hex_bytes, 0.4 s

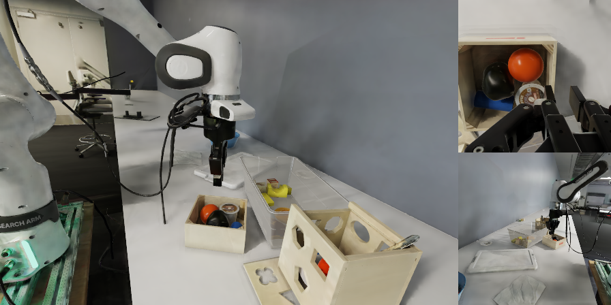R -14 261 541, 2 100 3, 11 -3 99, 23. Camera 374, 2 33 94, 100 -5 0

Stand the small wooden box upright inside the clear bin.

8037FB7FE7FC7F17F9B9D
